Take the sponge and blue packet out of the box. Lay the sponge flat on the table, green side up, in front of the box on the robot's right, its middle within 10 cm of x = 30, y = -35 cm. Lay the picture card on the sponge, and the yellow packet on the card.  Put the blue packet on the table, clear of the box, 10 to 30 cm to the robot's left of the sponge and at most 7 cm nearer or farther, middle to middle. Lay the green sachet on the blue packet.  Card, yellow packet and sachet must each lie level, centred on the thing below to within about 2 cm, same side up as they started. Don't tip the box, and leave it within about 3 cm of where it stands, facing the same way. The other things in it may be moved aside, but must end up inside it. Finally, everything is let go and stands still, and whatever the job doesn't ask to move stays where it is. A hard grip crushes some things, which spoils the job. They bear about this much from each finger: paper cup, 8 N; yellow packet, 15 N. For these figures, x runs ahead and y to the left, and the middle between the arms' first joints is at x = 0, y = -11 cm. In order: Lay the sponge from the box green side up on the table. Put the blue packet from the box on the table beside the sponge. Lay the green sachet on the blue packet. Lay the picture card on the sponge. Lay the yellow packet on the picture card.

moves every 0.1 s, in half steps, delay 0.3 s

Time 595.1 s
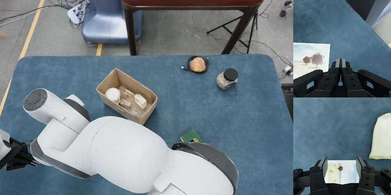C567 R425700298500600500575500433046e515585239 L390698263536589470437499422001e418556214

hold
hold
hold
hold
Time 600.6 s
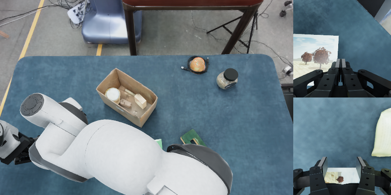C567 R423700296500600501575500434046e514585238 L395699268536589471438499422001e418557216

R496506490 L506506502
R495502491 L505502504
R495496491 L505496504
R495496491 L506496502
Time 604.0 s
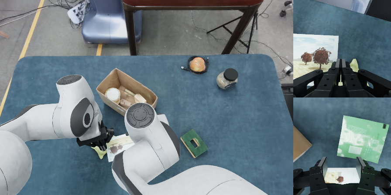C567 R499692283501600499524499403046e545554207 L460691276513588455404499471001e436555215

R558498490501514503500 L575500512500514500499
R557498489502516501500 L574500514498516499499
R557498489500516500500 L574500514497516501499
R556498491502516501500 L574500514499514502499
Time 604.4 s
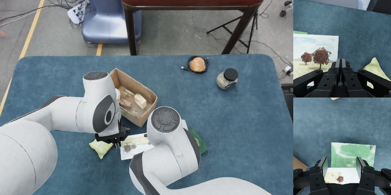C567 R513693281500600499513499401046e549553201 L473691278508589454402499482001e440558220

R556500491501516503500 L577500513500514500499
R556500491501514503500 L577500513500516500499
R555500493500514500500 L577502513497516501499
R554498494500516500500 L576502514499514502499
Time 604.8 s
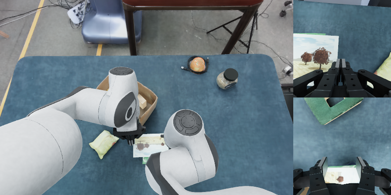C567 R527693279500600499501499400046e552552197 L487692281502588453400499494001e444561226

R556500495502516501500 L576500514500514500499
R556500495502514501500 L579500513500516500499
R555500497502514501500 L576500514500516500499
R555500497500516500500 L578502515497514501499
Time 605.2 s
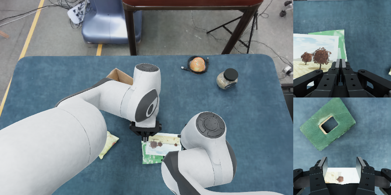C567 R540694277500600499489499401046e554551195 L501692285497588453400499505001e450566233

R555500499502514501500 L578502515499514502499
R554500501502514501500 L578502515499516502499
R554502501502514501500 L578502515500516500499
R530500502500508500500 L549500507498508499499
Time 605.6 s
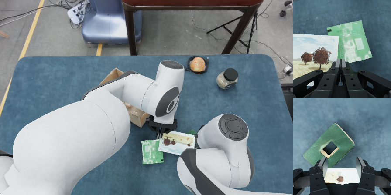C567 R554694276500600499477499403046e556551193 L515693288491588454401499517001e456573239

R527504503500510500500 L548504509498508499499
R533510503500514500500 L557508513500512500499
R549512503500516500500 L574510515499516502499
R533530503500506500500 L553530507499510502499
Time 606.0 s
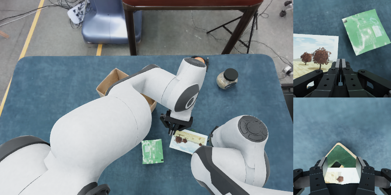C567 R564695276500600500469500405046e558551194 L527694291487588455404499526001e463581244

R510544508 L525542502
R495554507 L509550499
R495552502 L510548498
R492534503 L508534497
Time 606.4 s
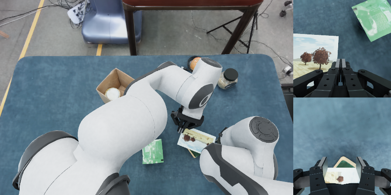C567 R572699276500600499461499408046e559552199 L537699294483588456406499534001e469590248

R492524503 L508524497
R492508503 L507508499
R492502503 L508500497
R500498500 L502498501
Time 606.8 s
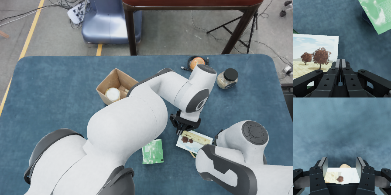C567 R573709276500600499461499408046e560555211 L537708294483588455406499534001e471594250

R506498496 L495498502
R511498494 L488498504
R515498491 L482498506
R510476491 L486476503
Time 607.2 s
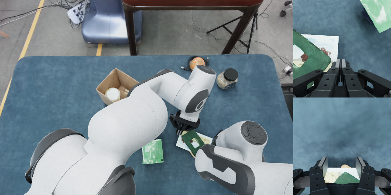C567 R573710276500600500462500408046e561555212 L537709295484588455406500534001e471595250

R504454495 L496452500
R500438496 L497436497
R500440494 L496440498
R501468492 L494472498
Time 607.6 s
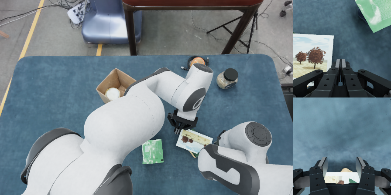C567 R575707276500600500462500408046e561554209 L535706296484588455406500534001e469593250

R500490494 L496492498
R500506494 L499502497
R502502496 L498500499
hold
